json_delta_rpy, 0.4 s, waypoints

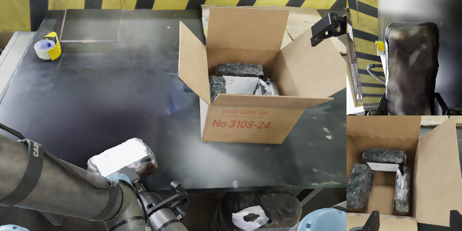R 378 -393 422, 48 -2 -88, -1 -100 2, 87. L 209 113 98, 81 49 -34, -29 -17 -94, 58. Camera -117 18 761, 64 -5 -77, -5 -100 3

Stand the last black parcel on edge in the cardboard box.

{"left": {"position": {"x": 48.1, "y": -43.0, "z": 99.9}, "rotation": {"roll": -5.5, "pitch": 5.6, "yaw": 10.0}, "grip": 0.21}}
